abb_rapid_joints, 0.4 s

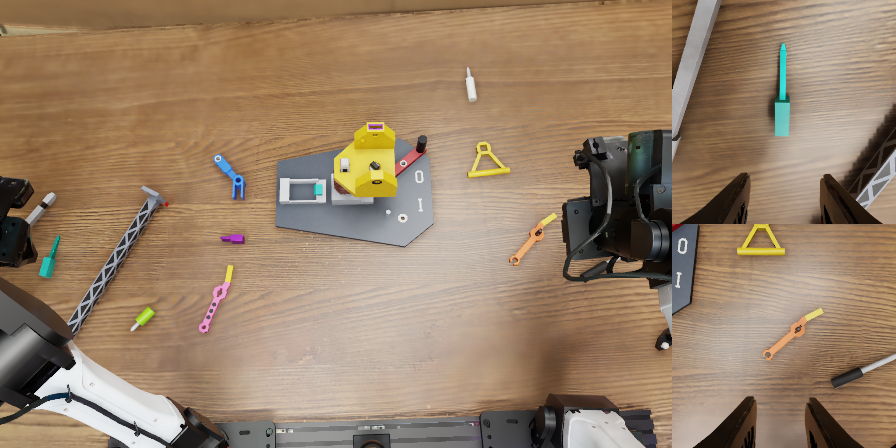R joints -5 67 69 -70 -4 -8, 259 -262 221, 40 2 -91, 7 -100 1, 26. L joints 45 119 99 -70 0 51, 287 530 98, 1 1 -100, -14 -99 -1, 36. Camera 34 27 900, 33 2 -94, -4 -100 -4
T_ROB_R: MoveAbsJ [-4.6,66.7,68.6,-69.7,-3.7,-7.8], vmax, fine, tool0;
T_ROB_R: g_MoveTo 25.9;
T_ROB_L: MoveAbsJ [44.7,119.0,99.0,-69.9,-0.3,50.9], vmax, fine, tool0;
T_ROB_L: g_MoveTo 36.5;

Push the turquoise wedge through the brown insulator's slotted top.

T_ROB_R: MoveAbsJ [-7.5,64.0,68.9,-70.9,-2.5,-2.6], vmax, fine, tool0;
T_ROB_R: g_MoveTo 25.5;
T_ROB_L: MoveAbsJ [44.7,119.8,98.4,-69.4,-0.6,51.0], vmax, fine, tool0;
T_ROB_L: g_MoveTo 34.9;
